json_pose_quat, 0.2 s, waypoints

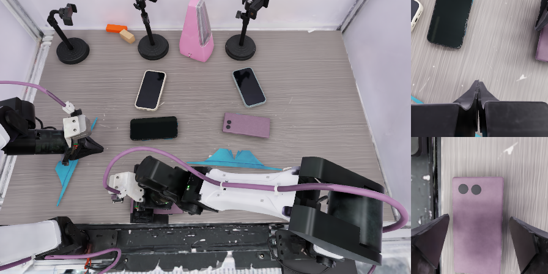R 112 126 34, -4 68 -73, 100 4 -1, 85. L 237 266 90, 23 -77 -59, -96 -29 2, 0. Camera 15 -13 709, 38 -1 -92, 0 -100 1
{"right": {"position": [0.112, 0.126, 0.034], "rotation": [0.267, -0.647, -0.670, -0.249], "gripper": 0.085}, "left": {"position": [0.237, 0.266, 0.090], "rotation": [0.274, 0.720, -0.527, 0.358], "gripper": 0.000}}

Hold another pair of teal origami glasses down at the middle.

{"right": {"position": [0.114, 0.124, 0.040], "rotation": [0.260, -0.652, -0.667, -0.248], "gripper": 0.086}, "left": {"position": [0.237, 0.253, 0.091], "rotation": [0.273, 0.723, -0.523, 0.360], "gripper": 0.014}}
